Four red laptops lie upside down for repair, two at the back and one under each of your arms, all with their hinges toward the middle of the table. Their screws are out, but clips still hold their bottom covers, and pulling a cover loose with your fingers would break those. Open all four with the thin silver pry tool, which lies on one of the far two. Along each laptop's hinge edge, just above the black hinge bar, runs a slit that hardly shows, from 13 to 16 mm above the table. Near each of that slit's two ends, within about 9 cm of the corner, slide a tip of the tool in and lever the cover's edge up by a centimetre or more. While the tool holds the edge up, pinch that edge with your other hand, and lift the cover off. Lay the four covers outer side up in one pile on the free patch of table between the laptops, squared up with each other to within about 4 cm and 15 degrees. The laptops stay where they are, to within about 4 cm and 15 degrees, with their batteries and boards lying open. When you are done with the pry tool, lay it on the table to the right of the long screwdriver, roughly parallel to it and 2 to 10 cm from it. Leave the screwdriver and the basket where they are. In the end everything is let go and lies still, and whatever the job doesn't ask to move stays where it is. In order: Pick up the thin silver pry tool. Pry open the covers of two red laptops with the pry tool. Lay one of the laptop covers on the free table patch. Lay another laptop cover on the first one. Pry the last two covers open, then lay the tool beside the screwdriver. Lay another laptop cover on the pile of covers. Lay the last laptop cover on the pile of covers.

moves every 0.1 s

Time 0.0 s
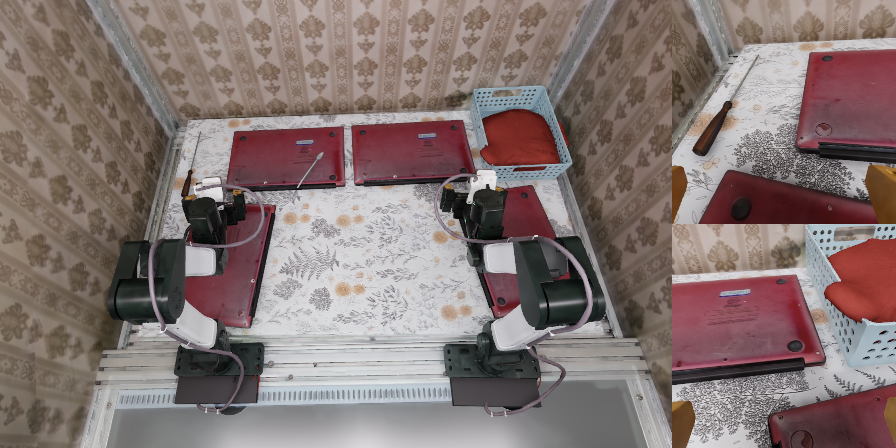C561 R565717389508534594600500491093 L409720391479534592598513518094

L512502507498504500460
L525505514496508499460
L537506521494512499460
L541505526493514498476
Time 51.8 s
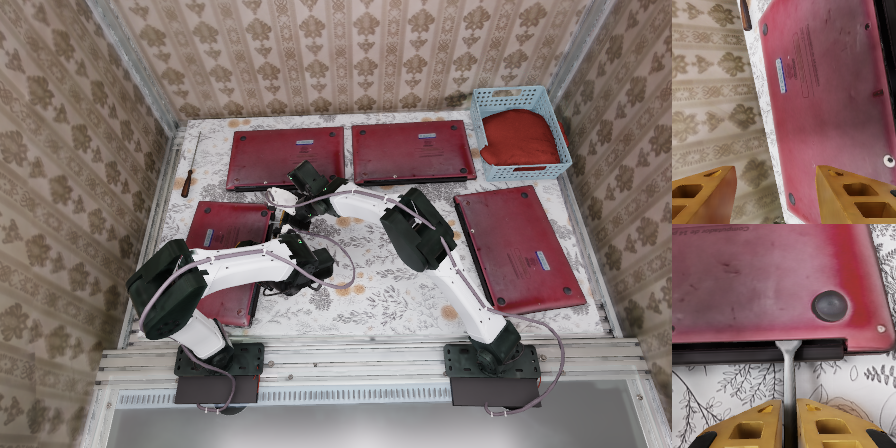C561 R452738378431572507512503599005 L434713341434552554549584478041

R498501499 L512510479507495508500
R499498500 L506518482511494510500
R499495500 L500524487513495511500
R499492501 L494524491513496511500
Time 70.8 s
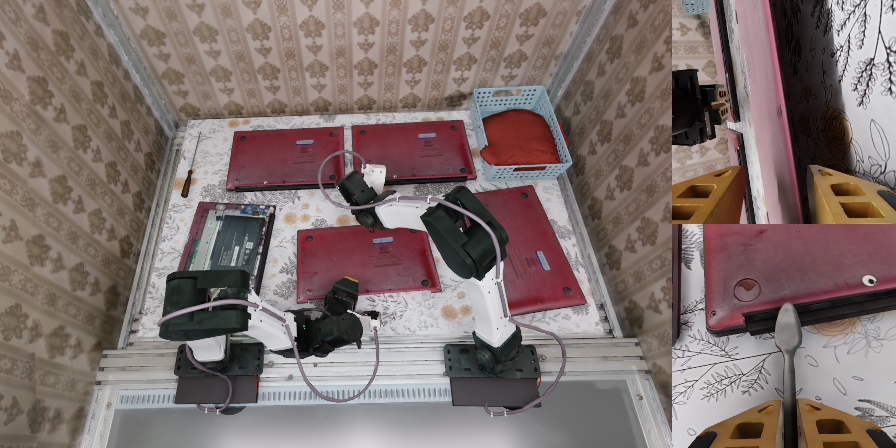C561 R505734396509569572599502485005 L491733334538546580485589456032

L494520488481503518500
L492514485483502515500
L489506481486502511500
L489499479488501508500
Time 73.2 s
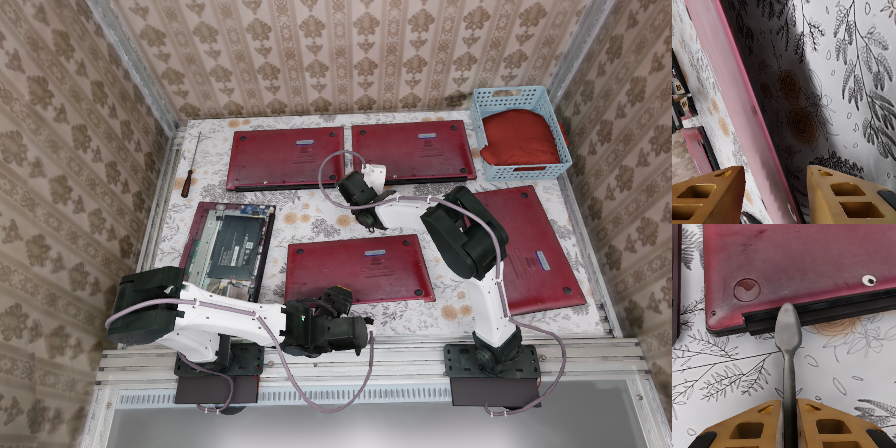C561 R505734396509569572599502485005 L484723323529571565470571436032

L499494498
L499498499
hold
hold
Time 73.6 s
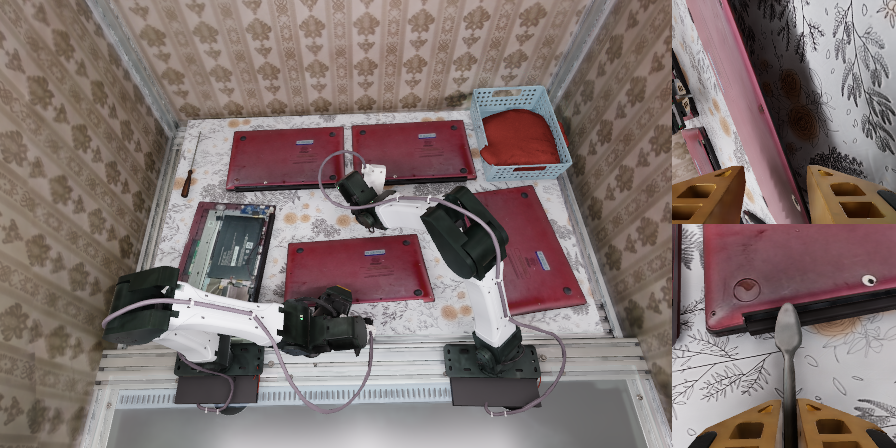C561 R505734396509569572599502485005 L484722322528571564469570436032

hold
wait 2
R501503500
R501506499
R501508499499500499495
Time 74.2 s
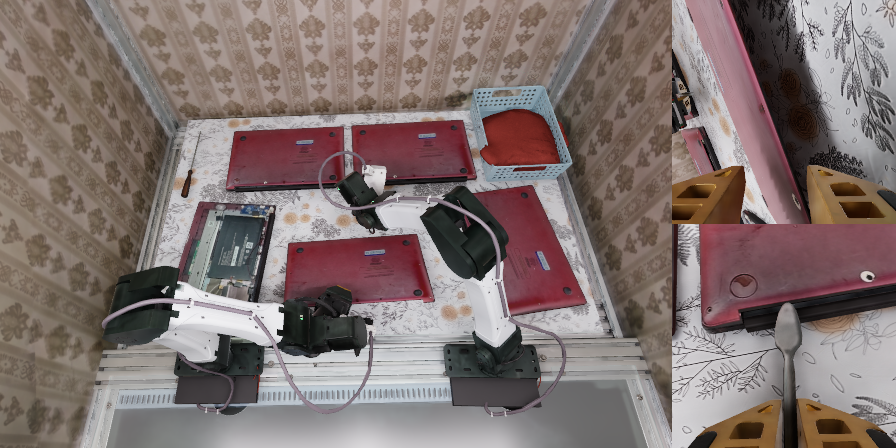C561 R505735395510570571599501485005 L484722322528571564469570436032

R500509500
R499509501499500499495
R499507501
R499504502
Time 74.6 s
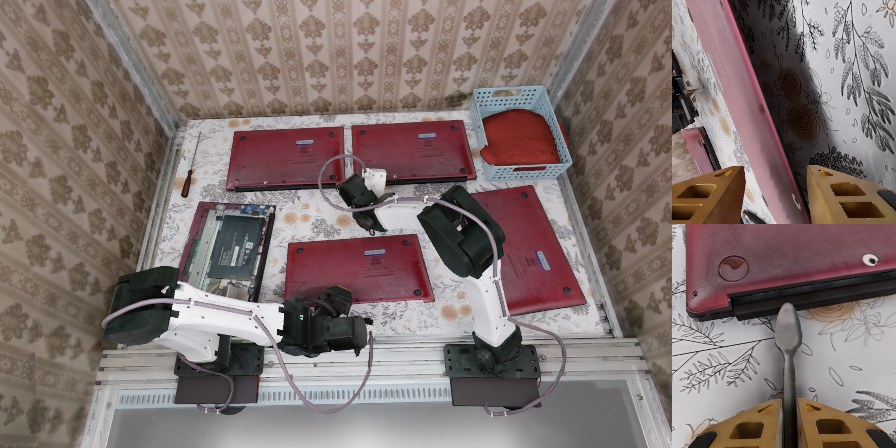C561 R506738395511571570599499485005 L484722322528571564469570436032

R498500502
R498500502
R498500502
R498500502
R498500502
R498499502
R498499502
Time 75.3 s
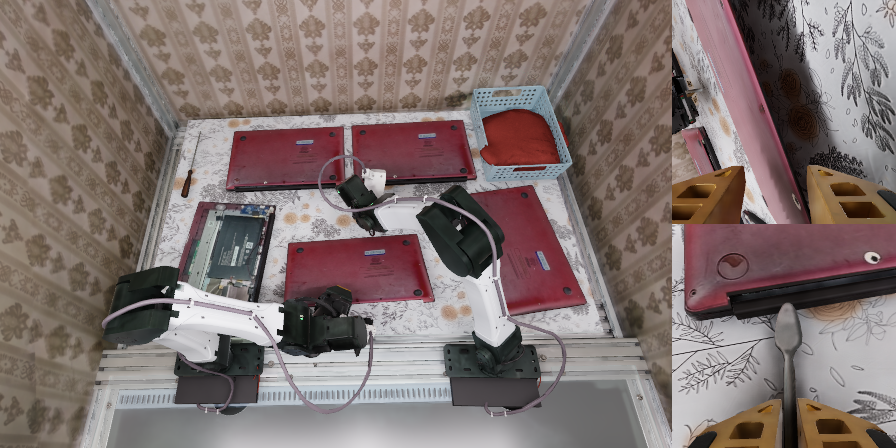C561 R506738395511571570599499485005 L484722322528571564469570436032

R499499502
R499499502
R499498501
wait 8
R500501500
R500503500499500500495
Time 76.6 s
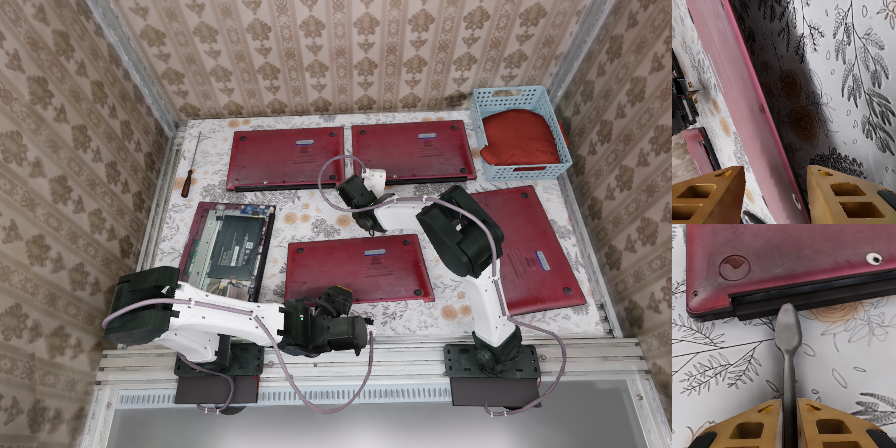C561 R505739395511570570599499485005 L484722322529571564469570436032

R501503503
R501503506
R501503507
R501501508
R500500507
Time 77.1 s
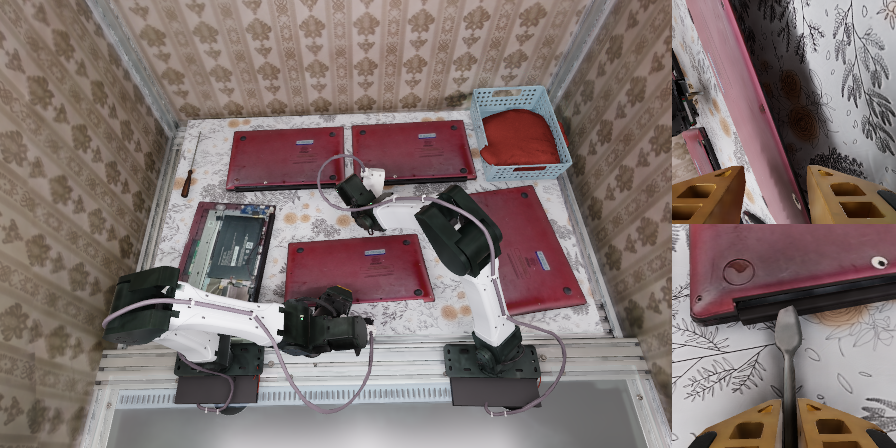C561 R505739396511570571599500485005 L484722322529571564469570436032

R501498506500500500495
R502498506
R503499504
R502499504
R503499504
R503499504
R503499504
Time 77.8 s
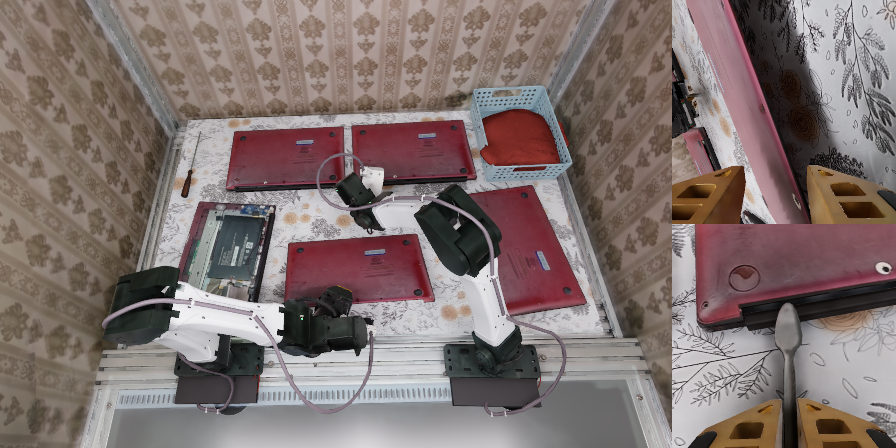C561 R504738397510570571599500485005 L484722322528571564469570436032

R503499504
R503500503
R503500503
R503500503
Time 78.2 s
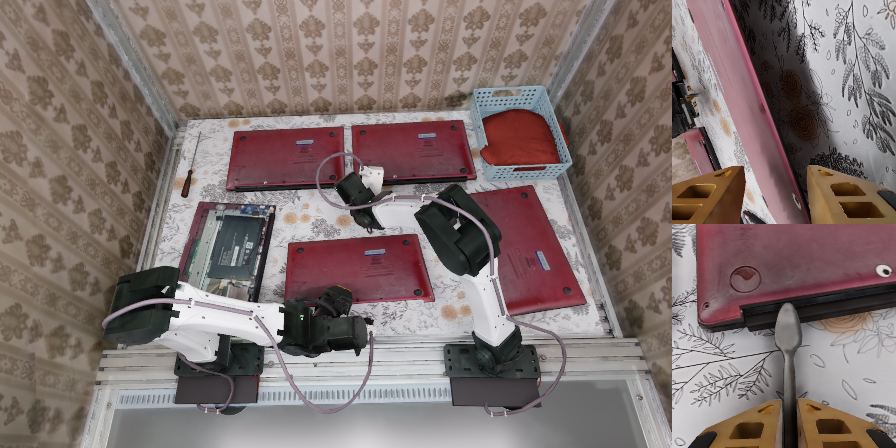C561 R504738397511570571599499486005 L484722323528571564469570436032

R502500503
R502500503
hold
R496500497
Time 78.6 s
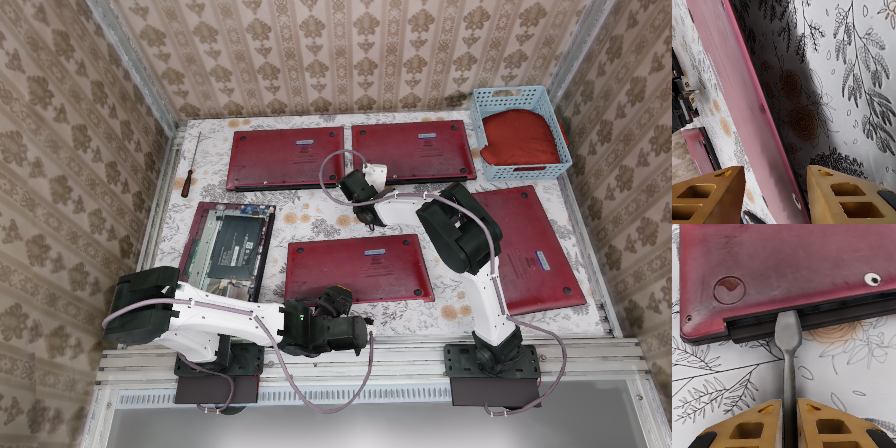C561 R506738398512570570599499484005 L484722323528571564469570436032

R494499496
R494500496
R496498499501499501495
R497497501
R498498504502499501495
R498498507503499502495
R498499509504499501495
R497501511505499502495
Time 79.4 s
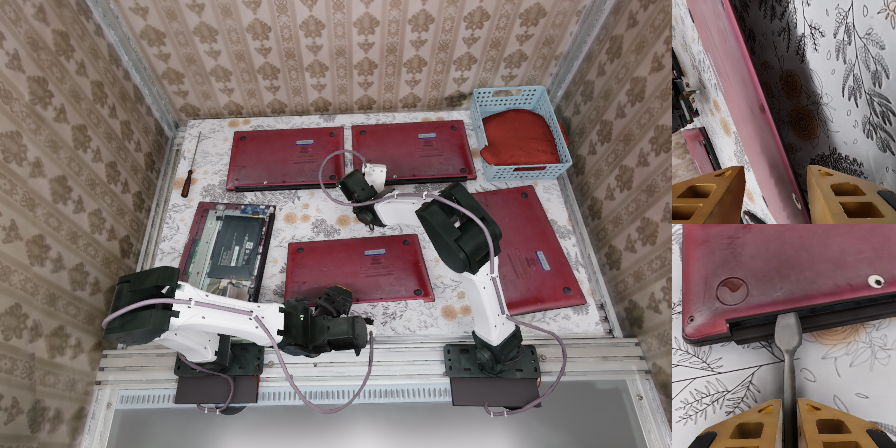C561 R506738399511570571599499485005 L484722323528571564469570436032

R498501512504499502495
R500501511503500501495
R502501509
R502501508
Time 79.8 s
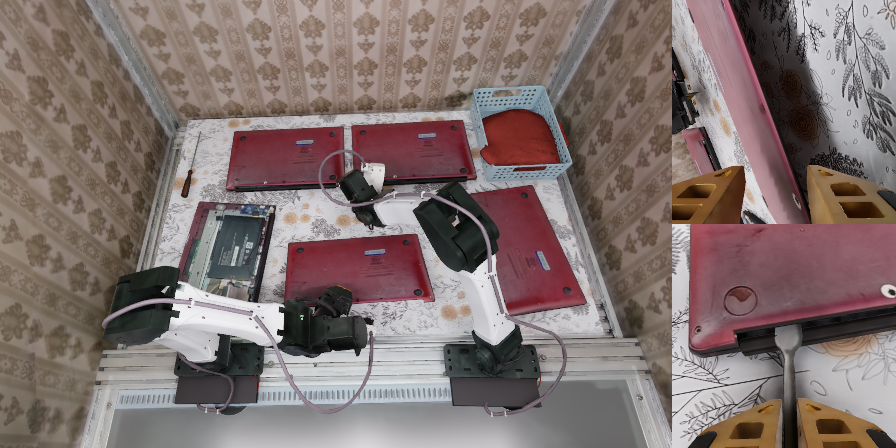C561 R505739401510568572599500486005 L484722323528571564469570436032

R502499506499500501495
R503497506496500501495
R504496505492500500495
R505495504490500500495
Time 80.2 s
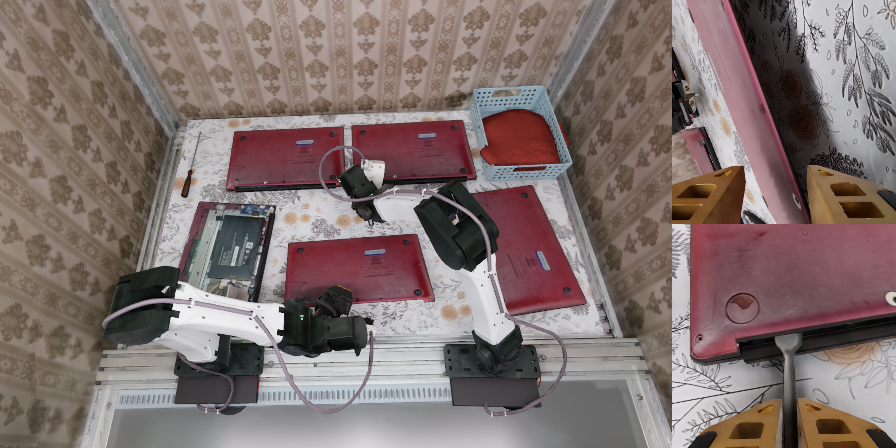C561 R505738402510571569599500486005 L484722323528571564469570436032

R505494503488501500495
R506493503488501500495
R506493503488501500495
R506493503490501501495
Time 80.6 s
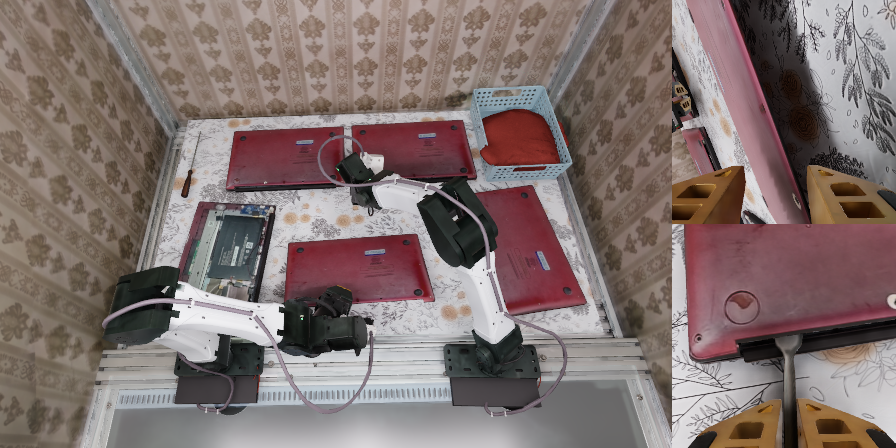C561 R505736402510579560599496488005 L484722323528571564469570436032

R507492504493502501495
R506491504496502501495
R506491504498502501495
R506491504
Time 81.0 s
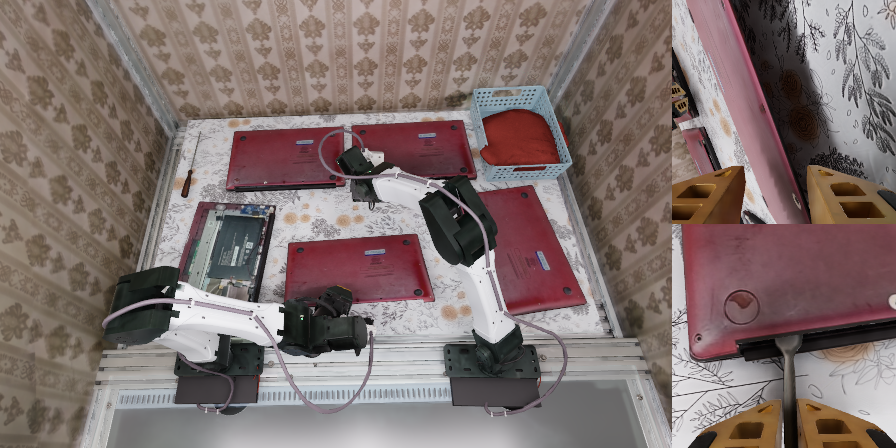C561 R505735402509582556599497488005 L484722323528571564469570436032

R506491504
R506491504
R506492504
R506492504
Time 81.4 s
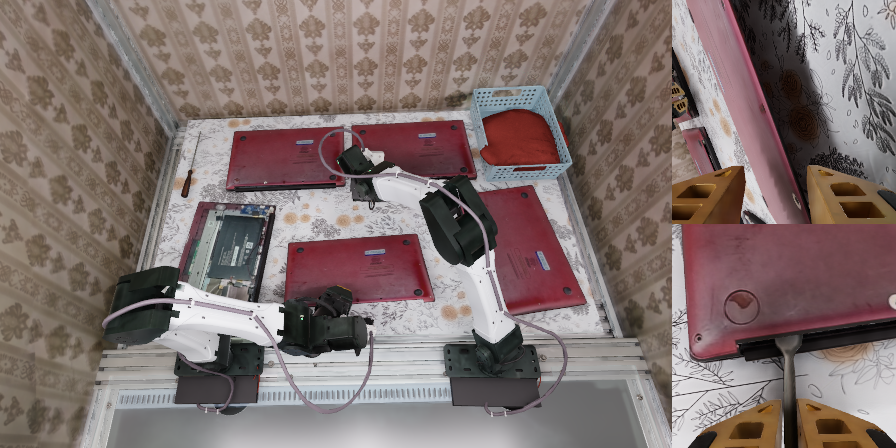C561 R505735402509583556599497488005 L484722323528571564469570436032

R506492504
R506493504
R506494504
R505494503
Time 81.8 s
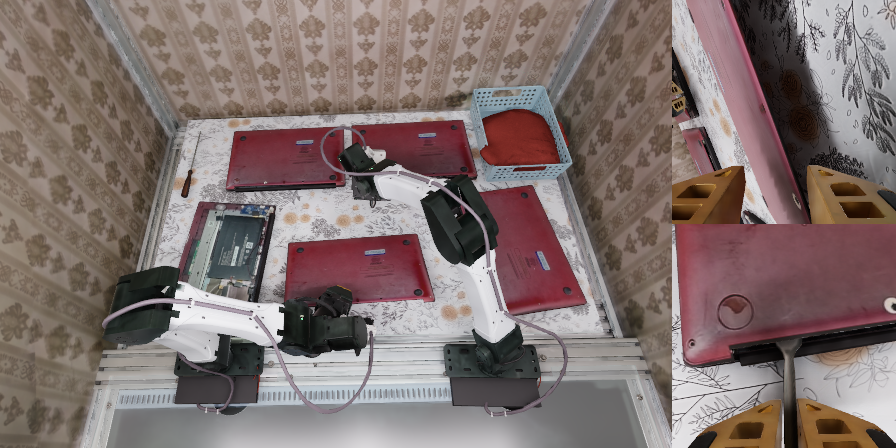C561 R506734403509583555599497488005 L484722323528571564469570436032

R503495501
R501495501
R501495501
R501495501
R501495501
R501495501
R501495501
R501496501
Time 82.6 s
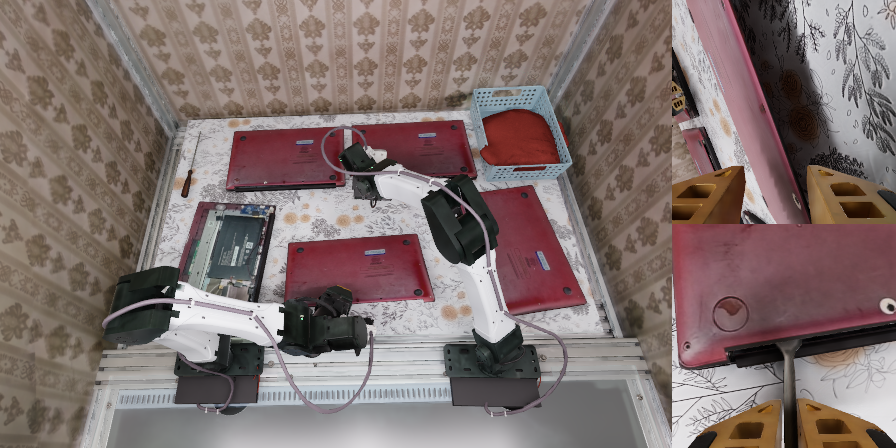C561 R507734403510583555599497487005 L484722323528571564469570436032

R501496501
R500496501
R500496501
R500496501
R499496501
R499496501
R499495501
R499495501
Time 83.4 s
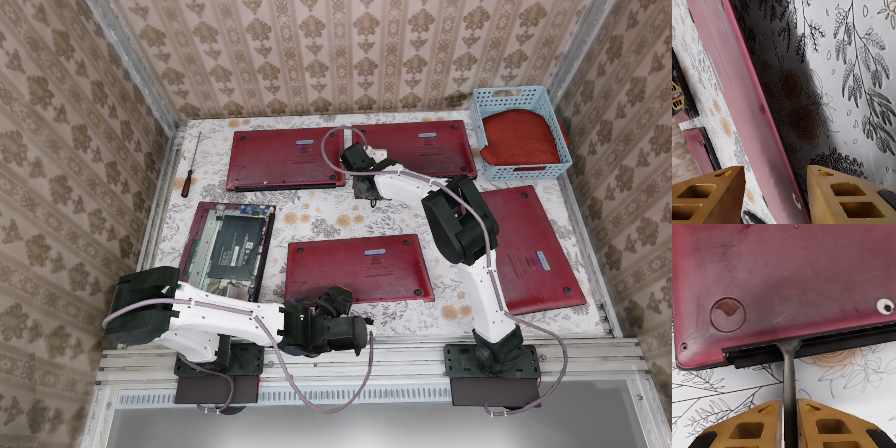C561 R507734403510583555599497487005 L484722323528571564469570436032

R499495501
R499496501502500500495
R498498500
R497504498
